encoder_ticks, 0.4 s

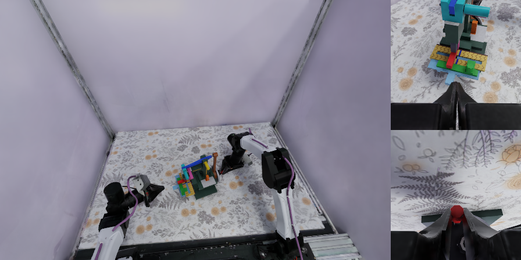R joints 13 131 103 -68 -15 88, 389 -135 28, -14 24 -96, -96 -25 7, 15. L joints 5 50 23 10 64 15, 251 182 178, 51 -85 -13, -86 -51 1, 0. Camera -95 53 879, 70 -5 -72, -9 -100 -2
2191,3534,3221,1279,1877,3051,15,2104,2623,2308,2165,2771,2220,0

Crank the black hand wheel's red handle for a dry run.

2186,3420,3039,1376,1873,3040,9,2104,2623,2308,2165,2771,2220,0
